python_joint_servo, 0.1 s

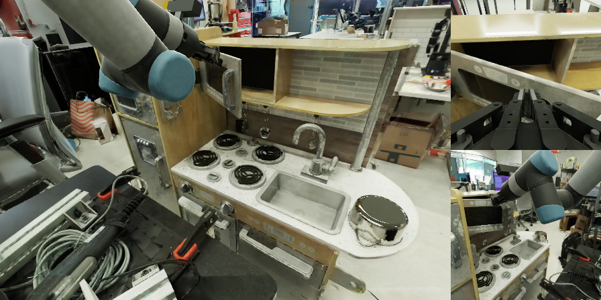R joints -184 -69 123 -204 -88 -1, 654 97 393, 87 -3 -50, -3 -100 0, 7. Camera 163 -341 514, 64 55 -54, 62 -78 -5
arm.servo_j([-3.210, -1.199, 2.148, -3.568, -1.540, -0.021])
arm.gripper.move(0.007)

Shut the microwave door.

arm.servo_j([-3.267, -1.134, 2.035, -3.516, -1.460, -0.067])
arm.gripper.move(0.006)
